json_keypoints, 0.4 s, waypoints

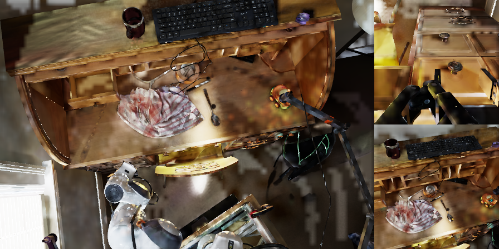R 522 169 -24, 29 -6 -95, 34 94 4, 53. Camera 291 -42 1385, 19 -12 -98, -54 -84 0
{"arm": {"points": [486.9, 176.8, 90.2, 509.5, 134.6, -25.7, 534.1, 203.5, -22.9]}}

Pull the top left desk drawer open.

{"arm": {"points": [495.9, 179.1, 60.1, 524.4, 134.0, -53.7, 551.0, 203.5, -50.1]}}
